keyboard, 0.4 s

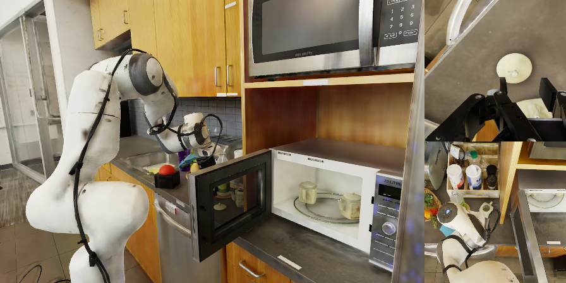R -4 427 1086, 24 97 -4, 15 0 99, 43. Camera 504, -1 19 98, 100 4 0

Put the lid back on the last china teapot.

> d7 f37 s4
